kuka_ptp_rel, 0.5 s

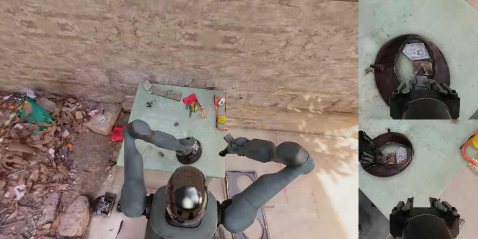R joints 69 50 -138 110 106 -21 -3, 435 -250 127, 19 17 -97, 68 -73 0, 39. L joints -34 -77 103 -94 -130 23 -30, 444 -26 17, 19 -17 -97, -68 -74 -1, 32. Camera -87 25 1430, 51 4 -86, 10 -99 2

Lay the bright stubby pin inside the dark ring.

R: GRIP(38.2)
L: PTP_REL {A1 -2.87, A2 0.94, A3 -0.99, A4 -2.38, A5 -1.96, A6 1.34, A7 -0.91}
L: GRIP(30.1)
